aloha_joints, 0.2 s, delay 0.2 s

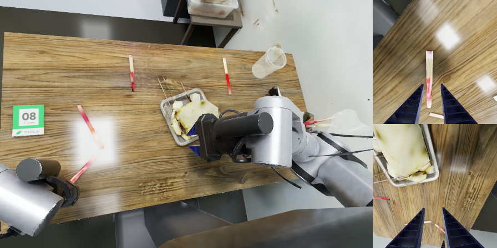R joints -38 -27 46 -131 -39 108 72, 244 -23 157, 13 14 -98, -99 -8 -14, 33. L joints 15 66 -19 -126 46 67 -85, 174 331 41, 2 -1 -100, 68 74 1, 33. Camera 171 182 734, 20 -32 -93, -13 -95 30
[0.258, 1.161, -0.333, -2.201, 0.806, 1.171, -1.487, 0.32, -0.663, -0.465, 0.802, -2.290, -0.686, 1.888, 1.256, 0.32]

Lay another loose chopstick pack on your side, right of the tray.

[0.304, 1.180, -0.330, -2.196, 0.803, 1.132, -1.453, 0.33, -0.718, -0.483, 0.861, -2.300, -0.729, 1.854, 1.393, 0.32]
